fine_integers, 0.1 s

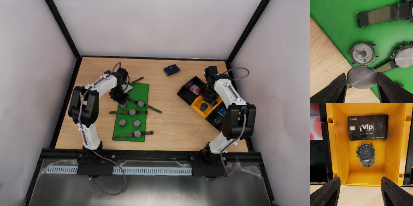R 329 -312 122, 19 -13 -97, -72 -69 -4, 53. L 320 201 67, 0 -1 -100, -55 -83 1, 39. Camera -203 19 972, 50 -2 -87, 1 -100 3
32852,-31200,12176,28229,-12124,3489,5278,31966,20140,6727,29959,-9065,131,3874

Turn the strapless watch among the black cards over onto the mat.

32190,-31527,11045,28033,-11964,2837,5295,31321,20483,6132,30061,-9088,-356,3281
